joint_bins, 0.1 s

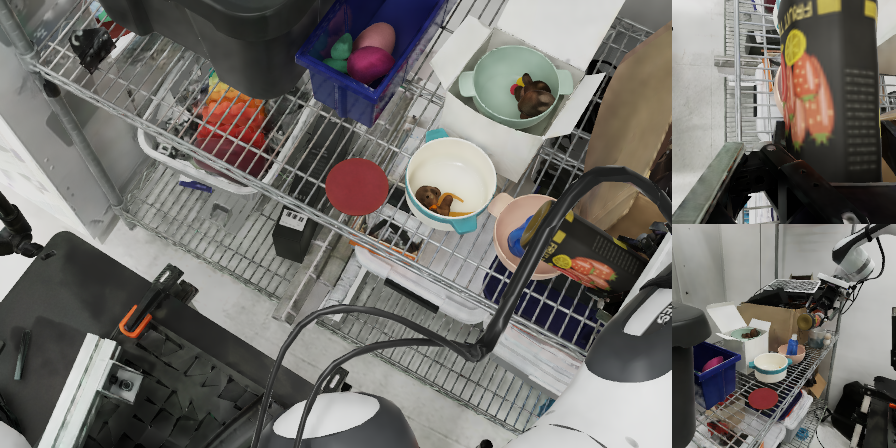R joints -61 60 34 -70 9 110 41, 634 -321 172, 21 61 -77, 96 1 27, 67. Camera 183 -235 1110, 31 21 -93, 56 -83 0

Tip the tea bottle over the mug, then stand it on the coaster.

128 130 128 130 128 127 126 79
